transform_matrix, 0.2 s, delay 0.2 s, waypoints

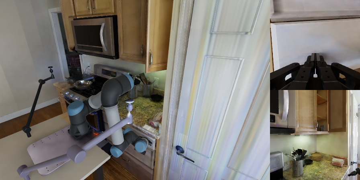R 373 -392 -84, 77 33 -55, -24 94 24, 1. Camera -402 -888 790, 71 57 -40, 63 -78 0
matrix: -0.598 -0.238 0.766 0.373 0.054 0.941 0.335 -0.392 -0.800 0.242 -0.549 -0.084; gripper: 0.001

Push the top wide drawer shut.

matrix: -0.599 -0.235 0.766 0.373 0.059 0.940 0.335 -0.392 -0.799 0.246 -0.549 -0.083; gripper: 0.000
